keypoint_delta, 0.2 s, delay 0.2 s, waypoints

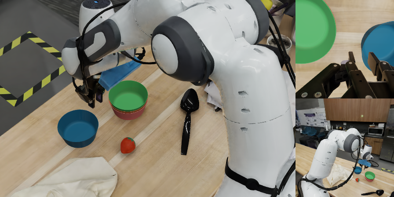R -153 1063 906, -8 99 -8, -62 -11 -78, 29. Camera 1157, 0 76 65, 100 0 0

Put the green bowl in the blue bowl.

R533523476549483555543513549
